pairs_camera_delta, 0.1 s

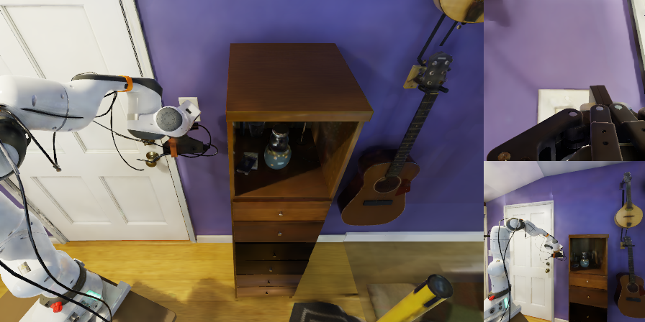R -235 -132 1100, -9 -4 100, -99 7 -9, 0. Camera 401, 0 -69 -72

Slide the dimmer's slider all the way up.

position x=+11 y=-12 z=+11 rotation rx=+0.5 ry=+1.2 rz=+0.0
